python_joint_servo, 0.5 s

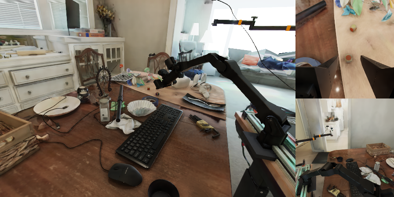R joints -41 147 121 -22 -5 -5, 499 -414 66, 56 -37 -74, -55 -83 0, 47. Camera 381 535 411, 19 -89 -42, -97 -23 6
arm.servo_j([-0.717, 2.568, 2.115, -0.385, -0.092, -0.094])
arm.gripper.move(0.047)

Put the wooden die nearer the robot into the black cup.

arm.servo_j([-0.718, 2.726, 2.238, -0.352, -0.111, -0.115])
arm.gripper.move(0.037)
